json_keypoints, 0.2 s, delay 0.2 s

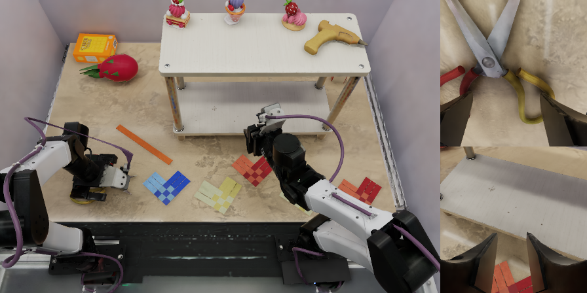R 303 -160 159, 92 32 -22, 33 -95 -2, 38. L 219 314 18, 0 -18 -98, -98 17 -3, 83. Camera -159 -32 956, 46 -4 -89, -6 -100 1
{"right": {"points": [192.2, -198.4, 185.1, 293.3, -132.4, 159.5, 312.2, -187.1, 158.5]}, "left": {"points": [219.9, 335.7, 136.2, 168.7, 323.0, 16.8, 270.0, 305.3, 19.5]}}

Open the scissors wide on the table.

{"right": {"points": [188.2, -202.7, 174.8, 286.9, -135.4, 143.2, 306.9, -190.7, 142.5]}, "left": {"points": [216.9, 336.6, 133.6, 166.2, 323.4, 15.6, 260.3, 307.1, 15.7]}}
